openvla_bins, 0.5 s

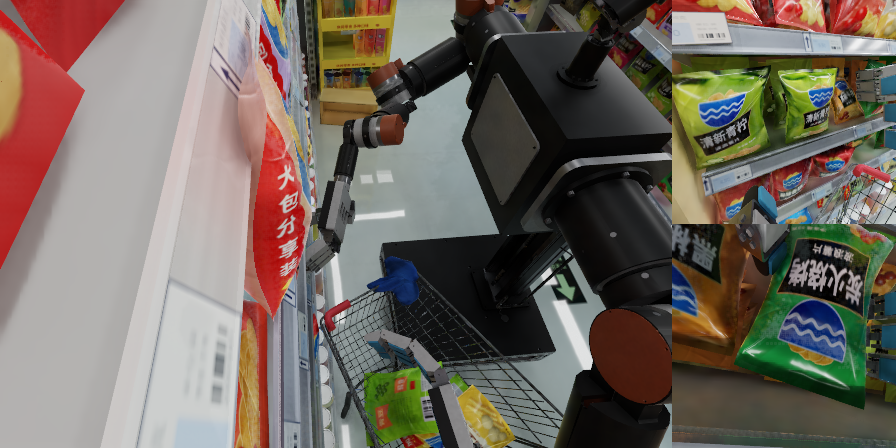R -111 24 869, -96 0 28, 23 -59 78, 86, tips -100 -47 146, -131 -157 145, -100 -169 142, -70 -182 139. L 89 351 632, -92 29 26, -23 -94 25, 144, tips -105 35 147, -157 205 127, -127 222 126, -95 234 127. Camera 583, 0 -57 -83

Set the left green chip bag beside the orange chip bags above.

126 129 129 128 128 128 152 128 128 128 128 128 128 128 128 128 128 128 128 128 128 128 128 128 128 254 128 128 128 128 128 128 128 128 128 128 128 128
